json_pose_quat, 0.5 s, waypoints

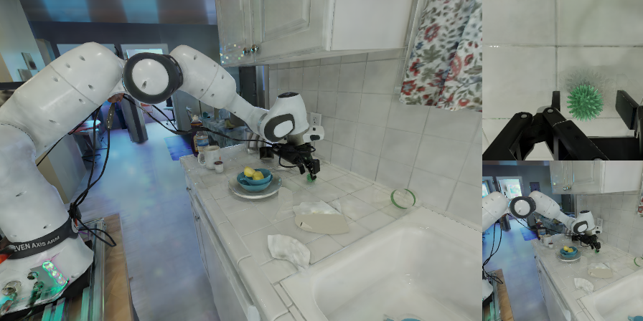R 828 -80 38, 32 -3 -95, 9 100 0, 60. Camera 217 -603 439, 46 80 -39, 85 -52 -7
{"arm": {"position": [0.828, -0.080, 0.038], "rotation": [0.163, 0.046, 0.985, -0.009], "gripper": 0.060}}

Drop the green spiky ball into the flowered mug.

{"arm": {"position": [0.844, -0.081, 0.025], "rotation": [0.174, 0.048, 0.983, -0.009]}}
